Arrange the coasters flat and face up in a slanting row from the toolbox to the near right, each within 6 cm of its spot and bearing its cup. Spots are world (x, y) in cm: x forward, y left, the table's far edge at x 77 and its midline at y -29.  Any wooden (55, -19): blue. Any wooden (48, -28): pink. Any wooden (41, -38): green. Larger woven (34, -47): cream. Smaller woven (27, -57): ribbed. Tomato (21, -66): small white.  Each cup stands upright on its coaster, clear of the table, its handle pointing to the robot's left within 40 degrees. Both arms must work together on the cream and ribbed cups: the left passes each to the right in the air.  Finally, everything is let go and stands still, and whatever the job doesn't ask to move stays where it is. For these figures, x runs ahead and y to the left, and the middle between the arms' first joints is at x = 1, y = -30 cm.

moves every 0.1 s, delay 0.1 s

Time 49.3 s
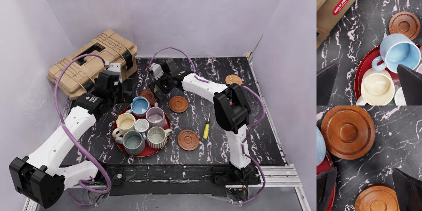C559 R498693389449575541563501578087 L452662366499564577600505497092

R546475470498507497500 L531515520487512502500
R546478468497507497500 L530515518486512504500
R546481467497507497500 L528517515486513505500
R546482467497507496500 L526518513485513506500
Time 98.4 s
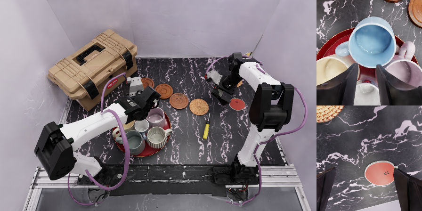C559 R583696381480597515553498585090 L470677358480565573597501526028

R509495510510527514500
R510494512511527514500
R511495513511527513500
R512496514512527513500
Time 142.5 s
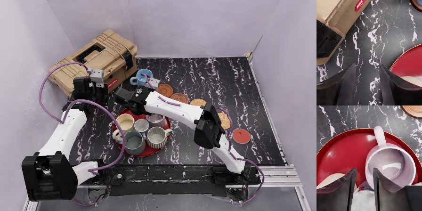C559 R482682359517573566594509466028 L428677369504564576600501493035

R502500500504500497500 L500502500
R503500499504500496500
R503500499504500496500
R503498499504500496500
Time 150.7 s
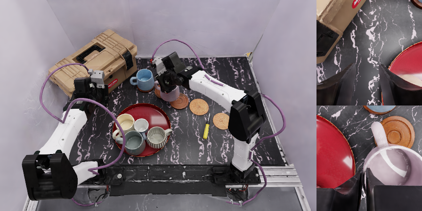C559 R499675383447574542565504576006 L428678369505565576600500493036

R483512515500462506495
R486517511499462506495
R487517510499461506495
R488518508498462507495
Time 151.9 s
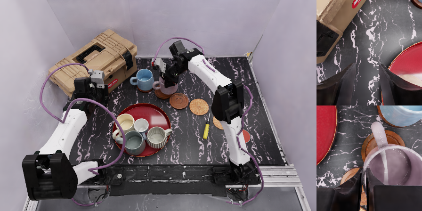C559 R502685392436577505512504599006 L428678369505565576600500493036

R480518497497494511495
R480517498497494511495
R480513499497495511495
R480509499498495511495
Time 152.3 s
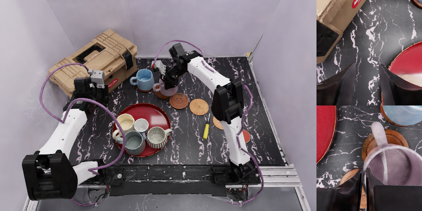C559 R502688392437577504512505599006 L428678369505565576600500493036

R480508499498495511495
R480508498497495511495
R481506497497495511495
R480505497497495511495
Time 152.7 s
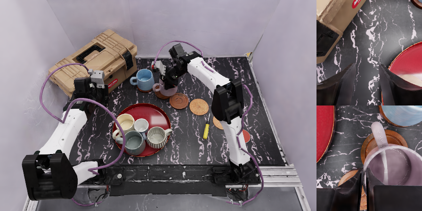C559 R502689392436577504512504599006 L428678369505565576600500493036

R482506497497495510495
R485505496496495508495
R488505496496496506495
R492502495497497505495
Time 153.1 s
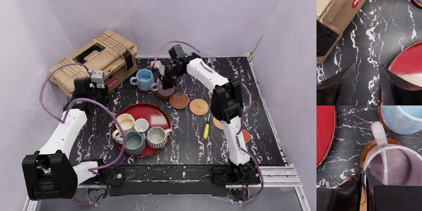C559 R499691393431573501509506599006 L428678369505565576600500493036

R495497497499498503495
R498498498
R499499498
hold
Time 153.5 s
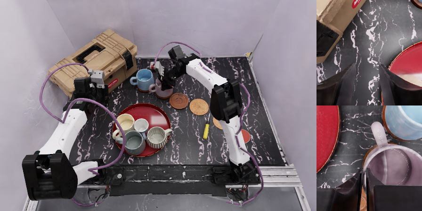C559 R497691392429571499507508599006 L428678369505565576600500493036

hold
hold
R501498500
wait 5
R501500500500500500531 L508500491500501500491
R501501500500501500531 L517500482500501500491
R501501500500501500527 L525501472499502500493
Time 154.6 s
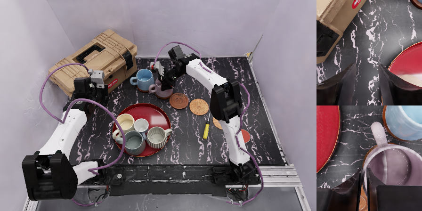C559 R497690392429570500506507600033 L429676369505563577600501492028

R502503499 L531506463496503499500
R503504497 L529511460493502499500
R504497497498501498500 L527514458491502499500
R504490497497501498500 L527515457491502499500
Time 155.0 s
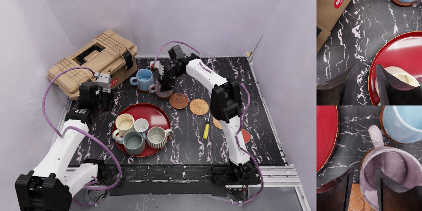C559 R497690393428569501506506600035 L441672360512560579599500485027

R504483497497501498500 L526516456490502500500
R504487497497501498500 L516517466491500501500
R505493494495501497500 L515516467490500501500
R507497492493501495500 L515517466490501501500
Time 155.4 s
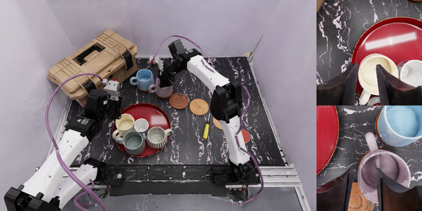C559 R496682394427568503506502600035 L450671350518561577598498479027

R506493493494501496500 L521516461490503501500
R506499494494501496500 L515514468492502502500
R507511492492501495500 L514514469492501502500
R508516491491502494500 L513514469492501503500
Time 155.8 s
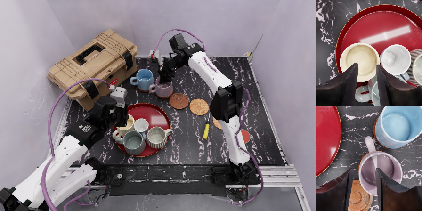C559 R496673394426567504506501600035 L459672340525564573596496471027

R508515493492502495500 L519513464492503503500
R507515494493502495500 L514511471493502502500
R509514493493503496500 L512510473494501502500
R510510493494504497500 L514508473495501502500
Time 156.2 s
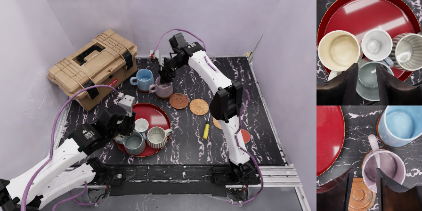C559 R496673393426568503506503600035 L466673332531567568593494464027

R512508492494505498500 L520508468495503503500
R518501488496509500540 L523512467495505502500
R522487486499512503540 L520516471495503502500
R528477482503517505540 L511524483497499503500
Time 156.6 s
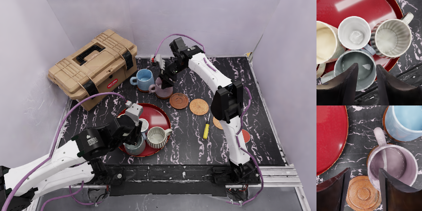C559 R500679388428570500510510599073 L475674321539568562588491454027

R529470485507519508518 L503532491498497504500
R532476484507522508514 L496529499499495504500
R534484485507524508505 L495520502500495503500
R528493492505521505500 L498508503501496501500
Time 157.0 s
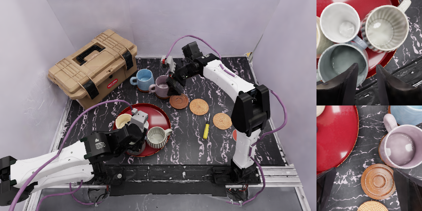C559 R511670378423562516525507596090 L476681319537571560589492454027

R530497492505521504500 L499505503501497501500
R531497492506522504500 L497507502500498503500
R535502487504522504500 L496507501500498503500
R538498485505523504500 L496508501500498503500
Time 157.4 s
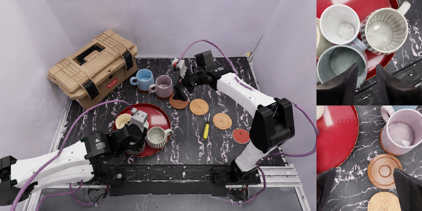C559 R518670372423558527537506593090 L477681319537570561589491455027

R538493487506523504500 L497506500500498503500
R539497485505523504500 L498504500
R541500483504523503500
R542502482504523503500
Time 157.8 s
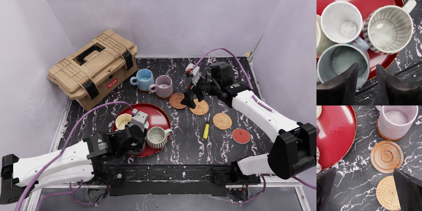C559 R528666364425551543551502586090 L476683319535571562590494457027

R543504481503523503500
R533507489501518502500
R533507489500517501500
R534509487499516501500
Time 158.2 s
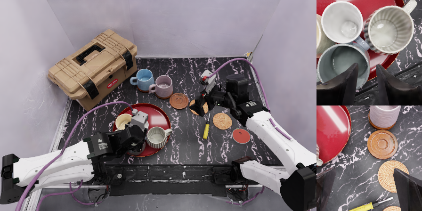C559 R537662357430544556562499578090 L476683319534571562590494457027

R540513480498517500500
R533512483498515500500
R529512484497512499500
R526518487494510499500
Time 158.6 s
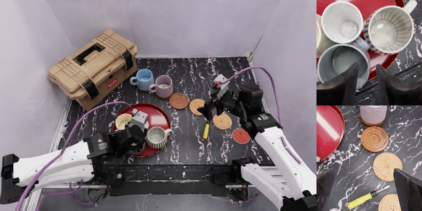C559 R546659351434537565569496572090 L476683319534571562590494457027

R527523487491510499500
R523521486492508499500
R517519486493505499500
R511520490493504499500
